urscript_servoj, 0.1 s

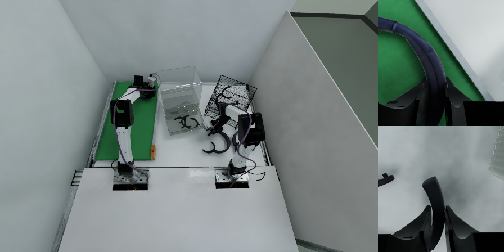R joints 5 105 65 -58 -31 -107, 276 -204 44, -22 48 -85, 92 40 -1, 14. L joints 4 139 110 -17 24 25, 602 235 51, 62 -42 -66, -58 -82 -3, 15. Camera -164 1 964, 47 -4 -88, -2 -100 4
servoj([0.0893, 1.8344, 1.1268, -1.0114, -0.5385, -1.8693]) # right
rq_move(214) # right
servoj([0.0645, 2.4277, 1.9228, -0.2971, 0.4128, 0.4346]) # left
rq_move(212) # left

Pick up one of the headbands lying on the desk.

servoj([0.0888, 1.7722, 1.1908, -1.1080, -0.5343, -1.8689]) # right
rq_move(255) # right
servoj([0.0626, 2.4265, 1.9217, -0.3055, 0.4115, 0.4326]) # left
rq_move(255) # left
